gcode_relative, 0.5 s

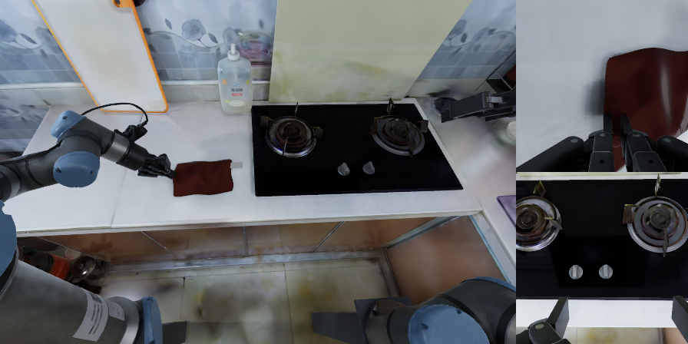R 379 -449 374, 48 0 -88, 0 -100 0, 88. L 481 245 29, 2 -56 -83, 4 -83 56, 9. Camera 69 -3 701, 52 -6 -85, -6 -100 3

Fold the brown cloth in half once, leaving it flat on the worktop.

T2 G91 G1 X1.3 Y-34.2 Z57.2 A26.5 B1.1 C0.3 S0.1
